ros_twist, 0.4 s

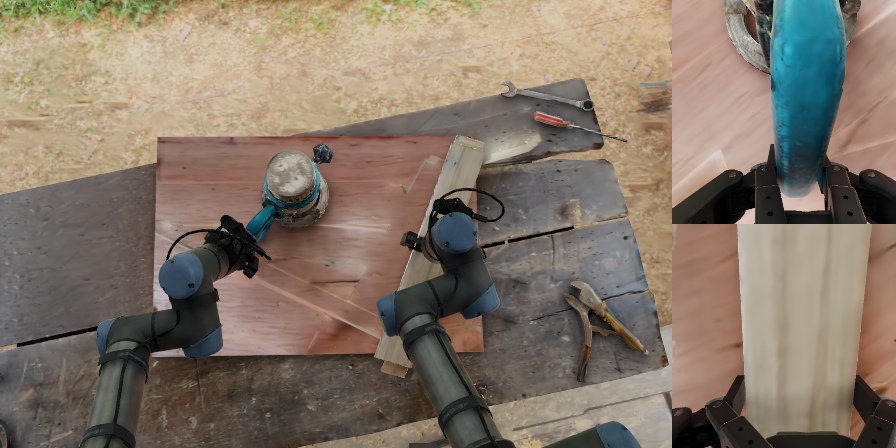R 589 -224 37, 0 0 -100, -34 -94 0, 88. L 596 196 73, 31 -25 -92, -64 -76 -1, 31. Camera 406 -6 1457, 17 0 -98, 1 -100 0

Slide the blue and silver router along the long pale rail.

right_twist: {linear: {x: 0.000, y: 0.001, z: -0.005}, angular: {x: 0.00, y: 0.00, z: 0.00}}
right_gripper: {position: 0.088}
left_twist: {linear: {x: 0.000, y: 0.000, z: 0.000}, angular: {x: 0.00, y: 0.00, z: 0.00}}
left_gripper: {position: 0.020}
